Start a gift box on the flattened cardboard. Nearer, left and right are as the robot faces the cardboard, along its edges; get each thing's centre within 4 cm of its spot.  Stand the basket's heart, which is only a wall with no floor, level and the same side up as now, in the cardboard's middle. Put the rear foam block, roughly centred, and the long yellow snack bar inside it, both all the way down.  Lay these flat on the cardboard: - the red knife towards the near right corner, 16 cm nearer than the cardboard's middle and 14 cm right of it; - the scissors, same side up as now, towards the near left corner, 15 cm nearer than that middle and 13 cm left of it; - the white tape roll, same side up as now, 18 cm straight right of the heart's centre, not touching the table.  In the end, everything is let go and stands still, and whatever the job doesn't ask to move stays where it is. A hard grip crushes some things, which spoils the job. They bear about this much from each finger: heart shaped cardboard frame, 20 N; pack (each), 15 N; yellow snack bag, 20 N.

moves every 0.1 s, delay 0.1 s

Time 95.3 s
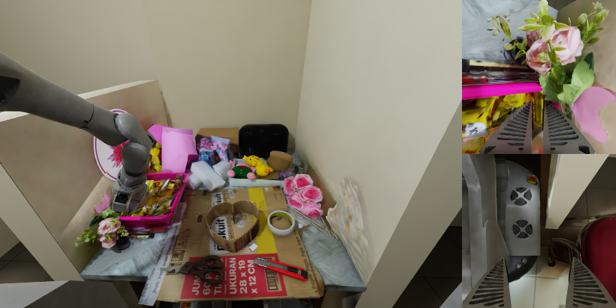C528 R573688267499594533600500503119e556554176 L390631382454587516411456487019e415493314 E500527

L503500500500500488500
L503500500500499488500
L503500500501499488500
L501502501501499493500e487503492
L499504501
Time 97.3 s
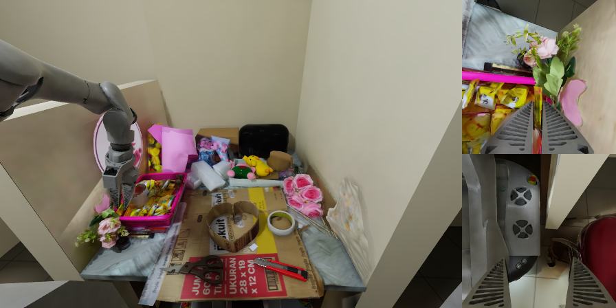C528 R573688267499594533600500503119e556554176 L391621380472596495405472484014e422496319 E500527

L515456488505501500500
L523450490509501500500
L527446493512501500500
L518465499508500500500
L508484502504500499500
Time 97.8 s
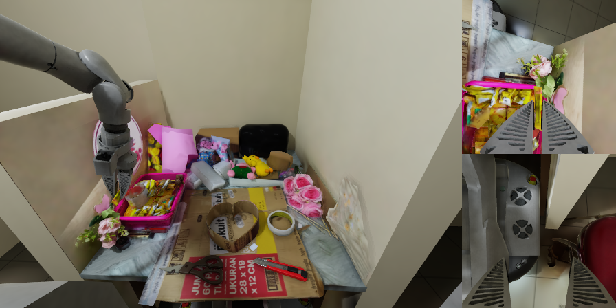C528 R573688267499594533600500503119e556554176 L399601373470595503406471483014e416477306 E500527

L501497501e495500498
hold
hold
hold
hold
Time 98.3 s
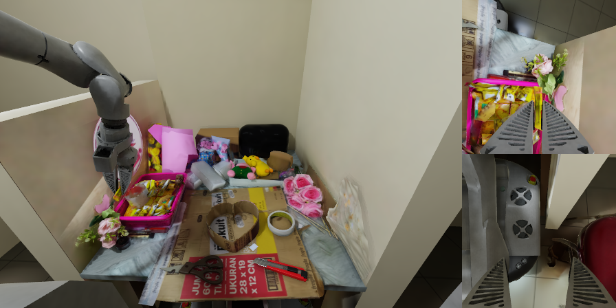C528 R573688267499594533600500503119e556554176 L400599374470595505406472483014e416475303 E500527

L509499503e504499502
L532498510502502497500e515494504
L564496515504504495500e529487505
L590496515505505494500e543482505
L607499510505506493500e556480504
L612505501505506494500e565481500
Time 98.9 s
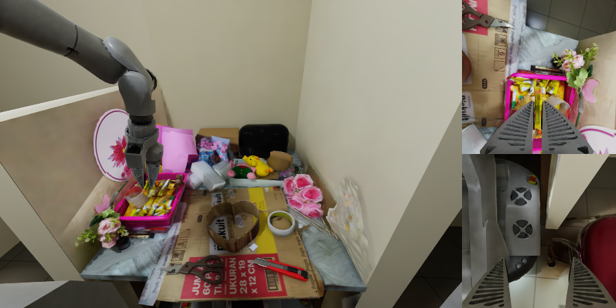C528 R573688267499594533600500503119e556554176 L427599380478597512403479486014e428470305 E500527

L607512490505505496500e571485495
L594520481504504498500e572490491
L575525475504503500500e569496487
L554528474504502501500e563500484
L534526477504501502500e553504484
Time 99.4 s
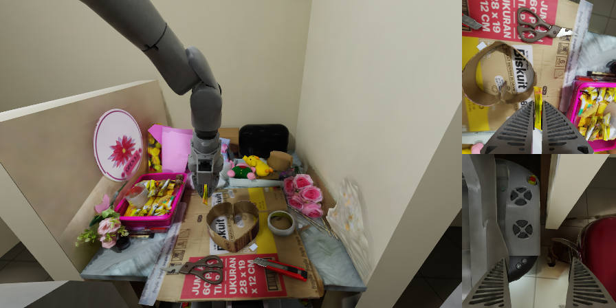C528 R573688267499594533600500503119e556554176 L474608374485597520401487490014e460465303 E500527

L519521483503500503500e541505486
L509513489502500503500e525505491
L505505495e511502496
L503501498
L502499499
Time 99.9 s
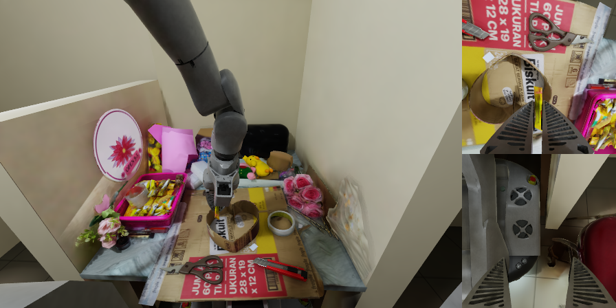C528 R573688267499594533600500503119e556554176 L481615369481595524402483490014e475467299 E500527

L502499499
L503500498
L502500498
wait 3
L501515499500498499500
L500529499
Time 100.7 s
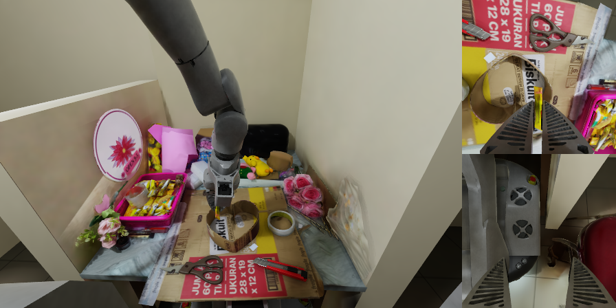C528 R573688267499594533600500503119e556554176 L482616368482595524402484489014e475468299 E500527

L498535497e493520524
L498533497e489520525
L498530498
L498526498
L499520500
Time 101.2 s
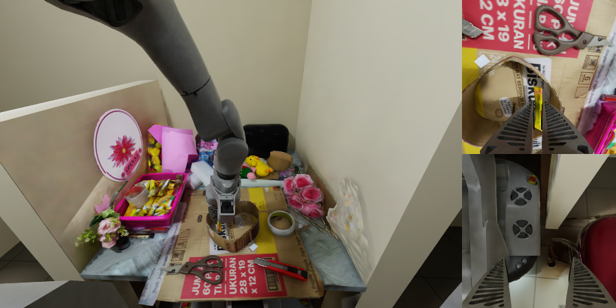C528 R573688267499594533600500503119e556554176 L482630368482596524402485487014e473475307 E500527

L499516501e491513514
L499513502e487512515
L498512500
L499510500
L499508501
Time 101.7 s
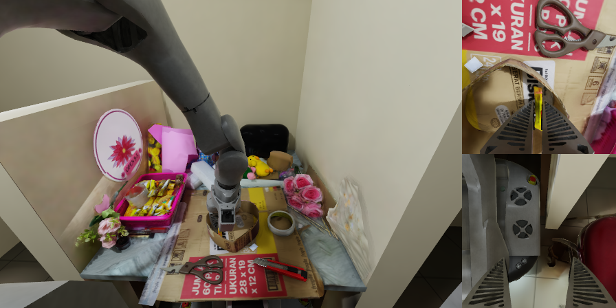C528 R573688267499594533600500503119e556554176 L482637367482596523402485488014e471480312 E500527

L499506502
L498506502e492507508
L499507502e491508509
L498507500
L499504500500500501514
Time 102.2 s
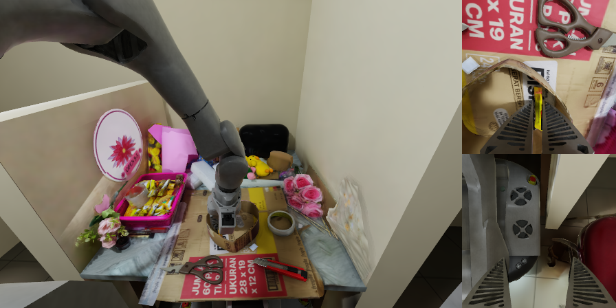C528 R573688267499594533600500503119e556554176 L482639368482596524402485488014e469482314 E500527

L499501502500500501508
hold
hold
L498501499
hold
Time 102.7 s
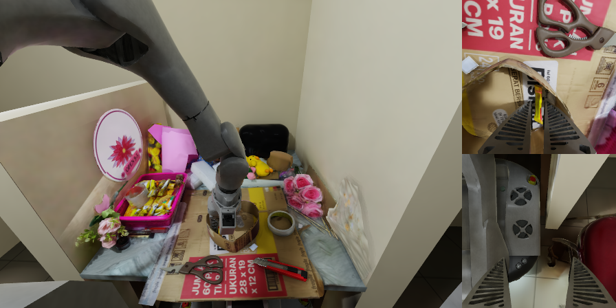C528 R573688267499594533600500503119e556554176 L482640368482595524402484487022e469482314 E500527

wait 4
L500478500
L500455500
L500444508502501499540
L499444514503502498540
L499463525505505497533
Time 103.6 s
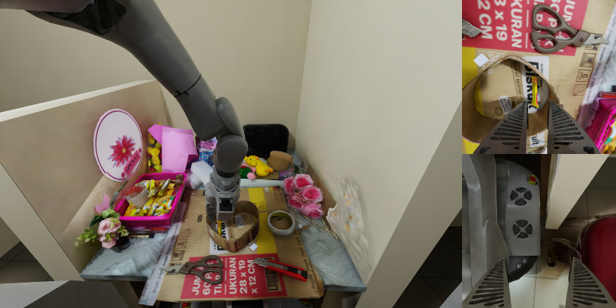C528 R573688267499594533600500503119e556554176 L481625369482595524402484489048e465474310 E500527

L499480535507509496514
L499491536507509495507
L499493535507509495500
L499495536507509495500
L500496536507508495500
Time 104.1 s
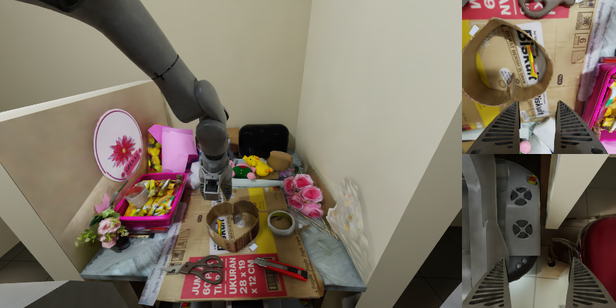C528 R573688267499594533600500503119e556554176 L480616386492592537400491503071e459470308 E500527

L500497536507508495500
L499498537507509495500
L499498536507509495500
L500498536507509495500
L500497537507509495500e478515513
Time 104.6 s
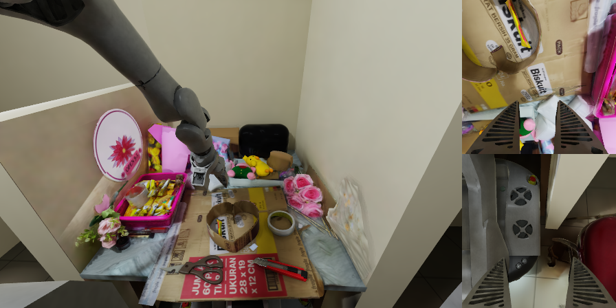C528 R573688267499594533600500503119e556554176 L478615404506587549402496519071e454473311 E500527

L499497537507509496500e475516514
L499499536506508495500
L499500536506509494500
L498499536507509495500
L498499536507508495500e479524513
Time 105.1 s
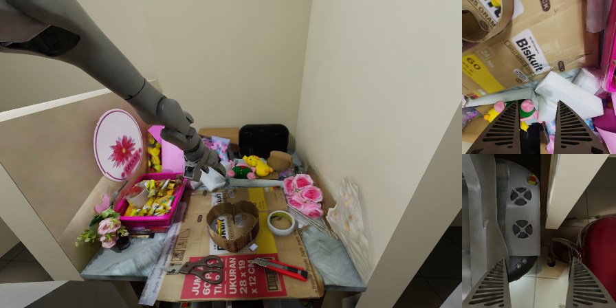C528 R573688267499594533600500503119e556554176 L477614422521580557406499535071e445481317 E500527

L499499536507509495500e478527513
L496502532505507495500
L498502520503504497500
L499501516504504498500
L500500516504505498500e487518506
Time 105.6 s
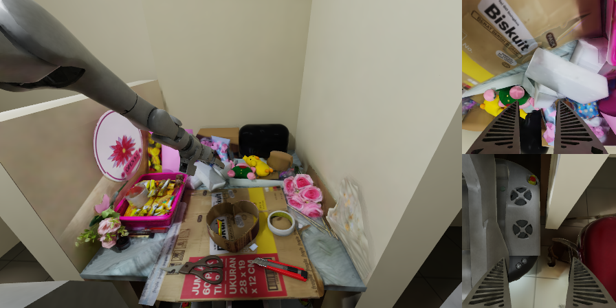C528 R573688267499594533600500503119e556554176 L475613437532572561412500547071e439492322 E500527

L500500517503505497500e486519506
L496503513501503497500
L498503509501502498500
L502501507502502499500
L503499507502502499500
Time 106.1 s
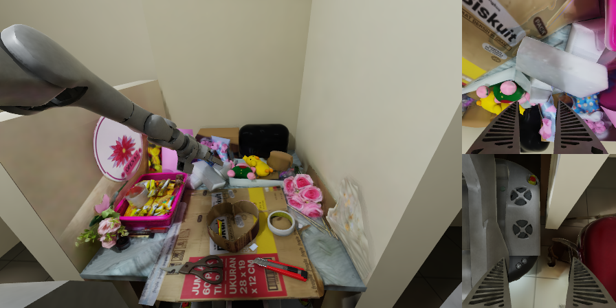C528 R573688267499594533600500503119e556554176 L474613444538569562415500552071e436499324 E500527

L504498507501503498500
L504498506501503498500e495509502
L503500506502502499500e494509502
L498503503
hold
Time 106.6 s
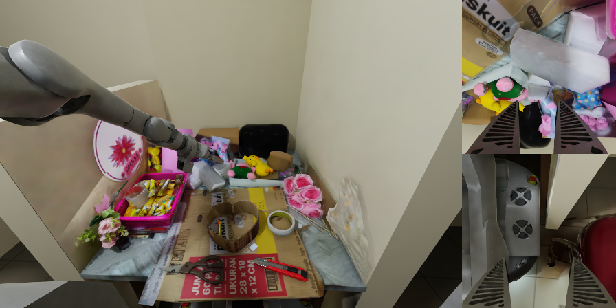C528 R573688267499594533600500503119e556554176 L474613447541566563416499555071e435503325 E500527

L503498502
L503497502
L503498501
L503498500
L502499500
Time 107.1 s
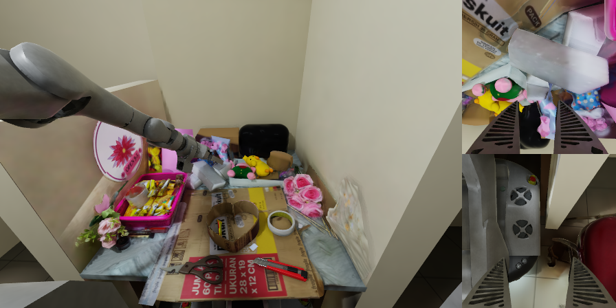C528 R573688267499594533600500503119e556554176 L474613447541566563416499555071e435505326 E500527

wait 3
L506511507
L512523515500501500500
L512529512
L510529508
L509526509
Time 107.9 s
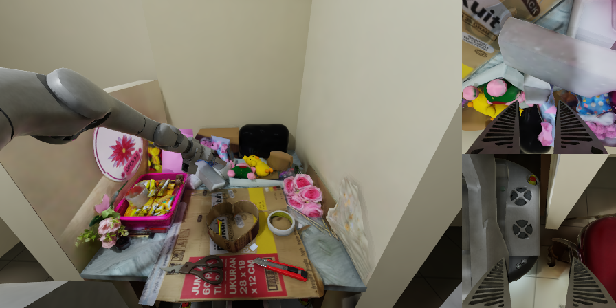C528 R573688267499594533600500503119e556554176 L478619453542565563417499556071e441513328 E500527

L507521506
L505517502
L503510500498500500495
L501506499499500500495
L500503499499499499494
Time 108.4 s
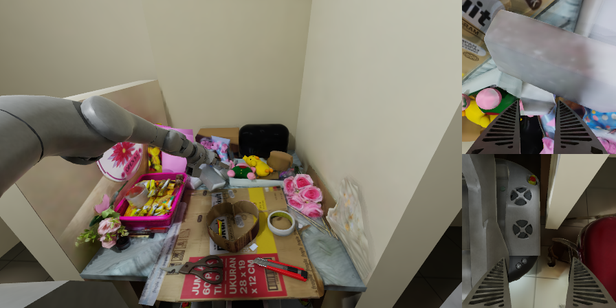C528 R573688267499594533600500503119e556554176 L480625456542566562418499557068e447523329 E500527

L499502499499499499494
L498501500499499500494
L498502500499499500494
L499501500500499499494
L500501499500500500494
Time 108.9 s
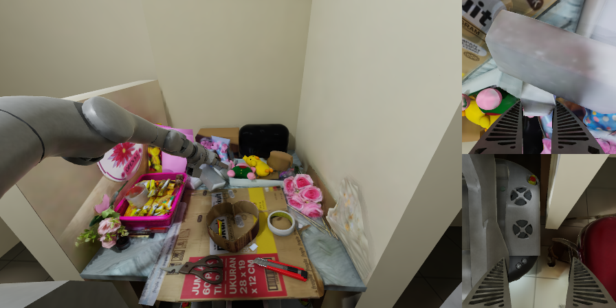C528 R573688267499594533600500503119e556554176 L480626456542566562417499556057e447524329 E500527

L499500500500500500494
L499499501500500500494
L500500500500500500495
L501501499500500500495
L500487500500500500507
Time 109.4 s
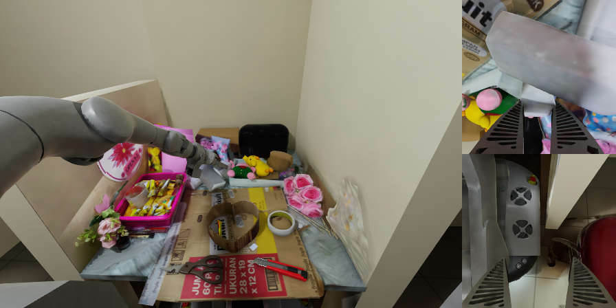C528 R573688267499594533600500503119e556554176 L480626455542566562417500556054e446522329 E500527

L499471501
L498461500
L498458498
L498455493
L498452489
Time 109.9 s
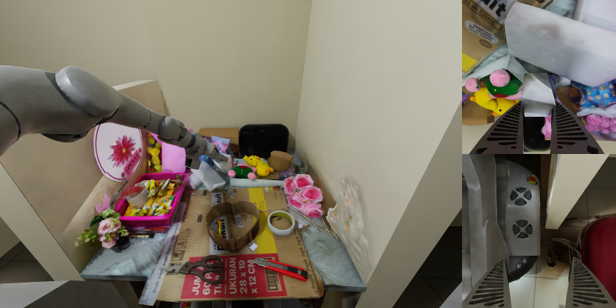C528 R573688267499594533600500503119e556554176 L481612453542566562417500556054e443510328 E500527

L497451487
L497450487
L497468493
L497486499
L497499500
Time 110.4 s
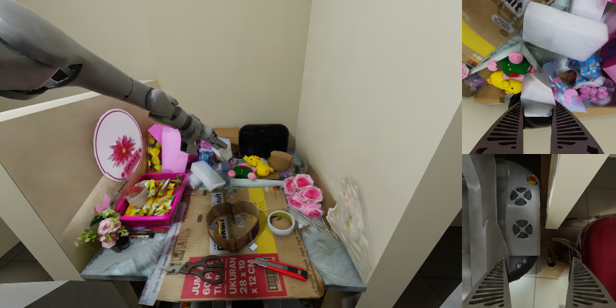C528 R573688267499594533600500503119e556554176 L481593448542566562417500556054e437492322 E500527

L498500500
L498500500
L498500500
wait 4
L498501498e499499500
L495503492500502502500e495495497
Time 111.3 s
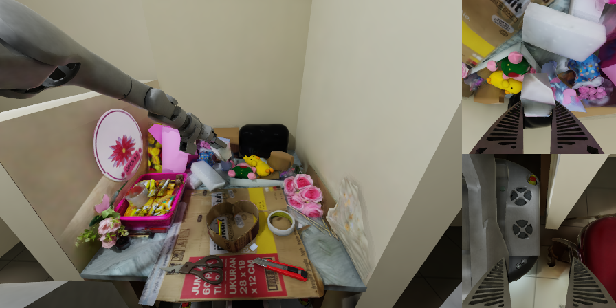C528 R573688267499594533600500503119e556554176 L481594448542566562417500556054e436491321 E500527

L492502484501504503500e490490494
L488503474501507505500e485485490
L488503464501509505500e480481486
L492502454500510504500e477478482
L498502443500511502500e475477479
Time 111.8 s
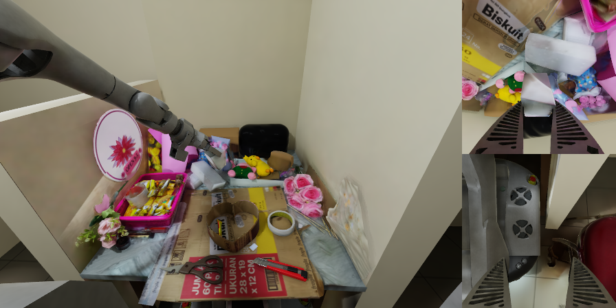C528 R573688267499594533600500503119e556554176 L475598434542570557423494563054e430485317 E500527

L505500436500513500500e473477476
L513496430500514498500e473479474
L522492425499514496500e473481472
L530489422499514494500e475483472
L535485424500514493500e477487473
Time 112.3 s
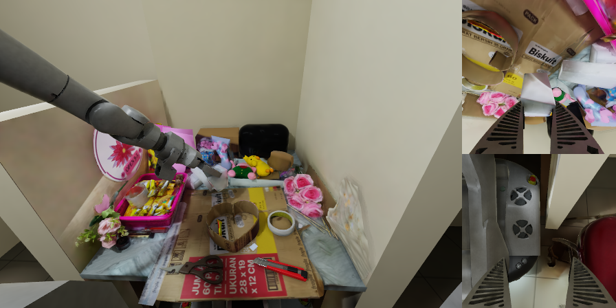C528 R573688267499594533600500503119e556554176 L480600399554571545438497579054e418476305 E500527

L537482430500513492500e480490476
L534481440501511492500e483493479
L527483454501508494500e487495484
L518487473501505496500e493497490
L508493490501503498500e497499496
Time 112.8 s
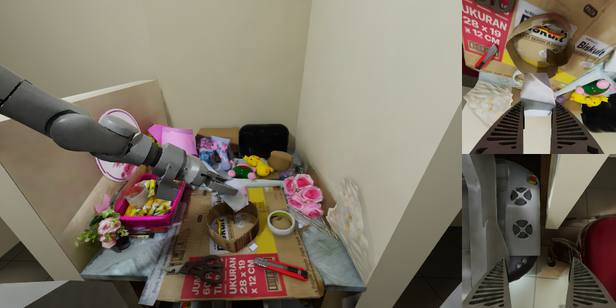C528 R573688267499594533600500503119e556554176 L495594369568564534453504588054e410472295 E500527

L503497497
L502499498
L502499499
L502499499
L502499499
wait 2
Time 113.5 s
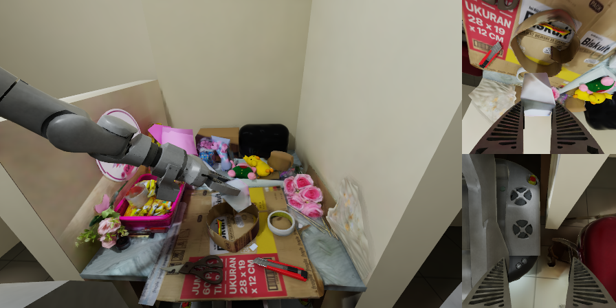C528 R573688267499594533600500503119e556554176 L497593368570563533454504589054e409472294 E500527

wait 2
L500515500
L500530501
L499537501e486532517
L499536500e481535513
L495537500
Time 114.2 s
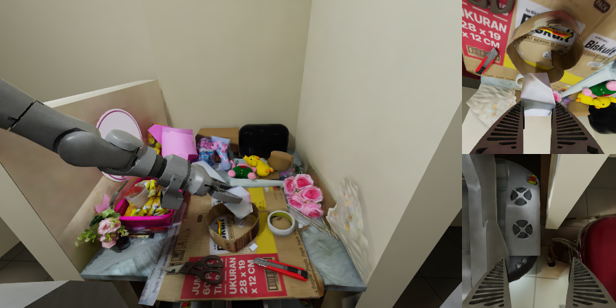C528 R573688267499594533600500503119e556554176 L498602368570563533456502590054e407480299 E500527

L496535499
L499530500e489529508
L499522500e485527502
L494522499
L496518500
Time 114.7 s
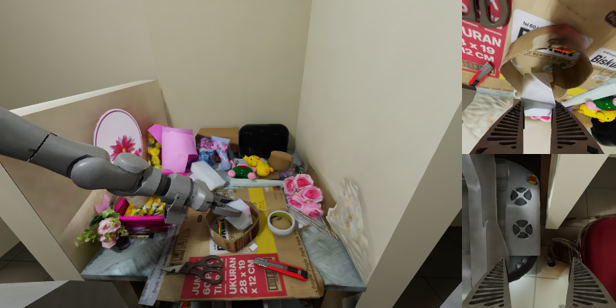C528 R573688267499594533600500503119e556554176 L497615368570563533456503590054e401493303 E500527

L498515501e490518500
L499511501e488518497
L495513499
L497511499
L498507501
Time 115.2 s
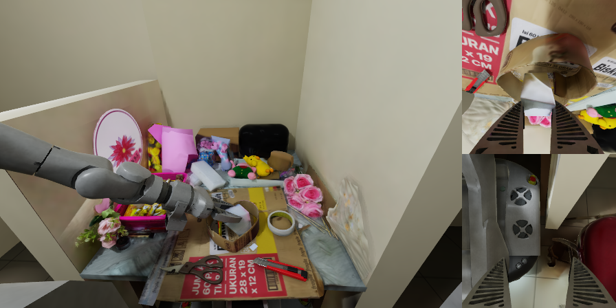C528 R573688267499594533600500503119e556554176 L497621368570563533455504589054e398499303 E500527

L499505501e492511496
L500506501e491513496
L496511498
L497507498499500501517
L498503500500500501517
